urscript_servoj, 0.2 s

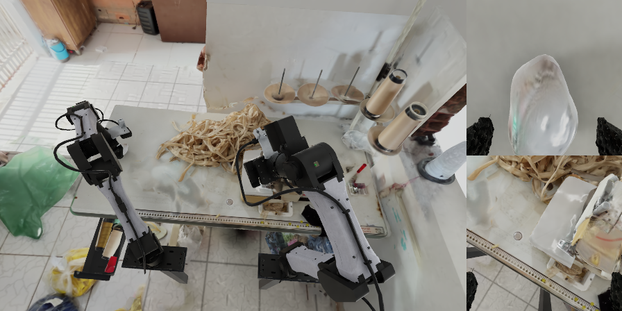R joints 31 71 98 -87 1 1, 210 -103 316, 43 25 -87, 50 -87 0, 94. L joints 35 140 123 -75 8 80, 395 480 31, 5 -12 -99, -71 -70 5, 75. Camera -138 -25 926, 53 1 -85, 7 -100 3
servoj([0.5474, 1.2320, 1.7023, -1.5135, 0.0156, 0.0165]) # right
rq_move(0) # right
servoj([0.6048, 2.4354, 2.1502, -1.3080, 0.1331, 1.3884]) # left
rq_move(52) # left

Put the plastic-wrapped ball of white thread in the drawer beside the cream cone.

servoj([0.5935, 2.4195, 2.0860, -1.2235, 0.1295, 1.4131]) # left
rq_move(50) # left
